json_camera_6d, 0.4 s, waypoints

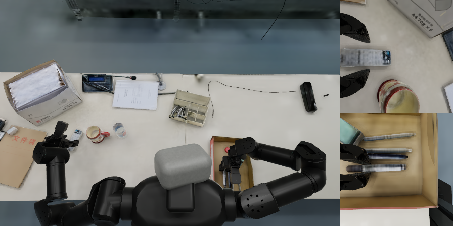R 323 340 1266, -3 53 84, -100 -5 0, 17. L -590 154 1281, 1 -6 100, 93 38 1, 65. Camera 1311, 2 -38 -92
{"right": {"position": [0.323, 0.340, 1.266], "rotation": [-0.046, 0.843, -0.535, -0.999, -0.052, 0.003], "gripper": 0.017}, "left": {"position": [-0.590, 0.154, 1.281], "rotation": [0.380, -0.923, -0.058, 0.925, 0.380, 0.013], "gripper": 0.065}}

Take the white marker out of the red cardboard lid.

{"right": {"position": [0.324, 0.337, 1.256], "rotation": [-0.045, 0.844, -0.535, -0.999, -0.049, 0.006], "gripper": 0.000}, "left": {"position": [-0.590, 0.153, 1.281], "rotation": [0.381, -0.922, -0.065, 0.924, 0.381, 0.017], "gripper": 0.065}}
